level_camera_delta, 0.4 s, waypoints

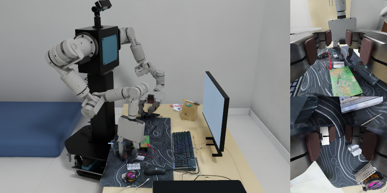R -106 950 1465, -10 99 3, 87 11 -48, 34. L -2 704 1658, -27 8 -96, -96 4 27, 46. Camera 962, 0 34 94, 100 0 0

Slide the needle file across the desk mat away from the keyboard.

R493500498500500500501 L498502501500500500498
